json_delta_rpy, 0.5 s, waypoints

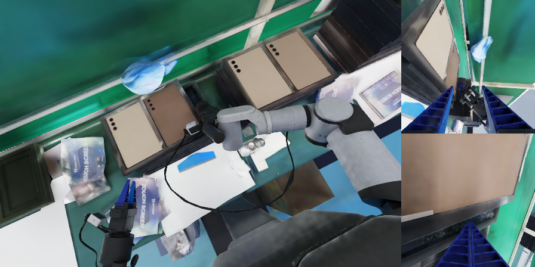R 522 -32 126, 60 15 -79, 77 19 61, 4. L 334 317 237, 89 -43 -14, 12 -6 99, 49. Camera 267 81 866, 19 -9 -98, -42 -91 0

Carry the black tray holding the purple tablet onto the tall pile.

{"right": {"position": {"x": -26.6, "y": -5.1, "z": 15.0}, "rotation": {"roll": 4.3, "pitch": -12.5, "yaw": -1.7}, "grip": 0.11}, "left": {"rotation": {"roll": 0.0, "pitch": 0.0, "yaw": -0.1}}}
